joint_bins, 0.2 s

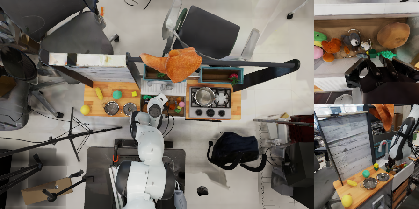R joints -9 73 5 -91 -1 179 -8, 663 -40 -46, 26 4 -97, -4 100 3, 41. Camera 567 -58 1123, 5 -1 -100, 9 -100 1

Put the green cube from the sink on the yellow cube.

128 131 128 131 128 127 128 121
